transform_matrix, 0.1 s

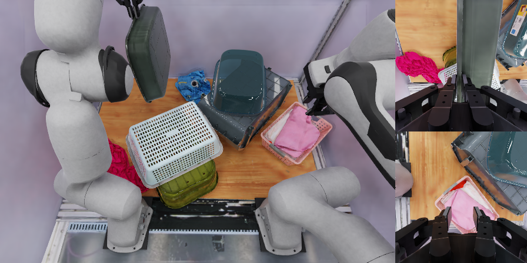R 256 -331 404, 16 5 -98, 98 7 17, 34. L 524 232 548, -28 -7 -96, 1 -100 7, 8. Camera -161 10 953, 50 2 -86, 1 -100 -1
right matrix: -0.080 0.983 0.165 0.256 0.996 0.072 0.055 -0.331 0.042 0.168 -0.985 0.404; gripper: 0.034
left matrix: 0.959 0.005 -0.285 0.524 -0.016 -0.997 -0.072 0.232 -0.284 0.074 -0.956 0.548; gripper: 0.008

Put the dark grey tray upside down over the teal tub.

left matrix: 0.957 0.006 -0.289 0.531 -0.091 -0.944 -0.318 0.206 -0.274 0.331 -0.903 0.550; gripper: 0.000
